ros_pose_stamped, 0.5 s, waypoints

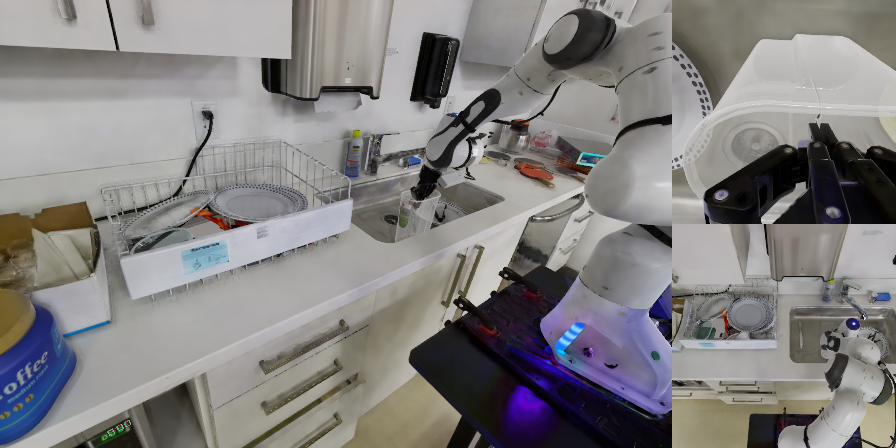R 620 -234 152, 18 2 -98, -3 100 1, 5. Camera -38 701 669, 66 -56 -50, -60 -79 9
pose: {position: {x: 0.6200, y: -0.2339, z: 0.1516}, orientation: {x: -0.016, y: 0.996, z: 0.007, w: 0.091}}
gripper: {position: 0.0053}

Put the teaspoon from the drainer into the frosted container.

pose: {position: {x: 0.6267, y: -0.2354, z: 0.1338}, orientation: {x: -0.015, y: 0.995, z: 0.001, w: 0.104}}
gripper: {position: 0.0001}
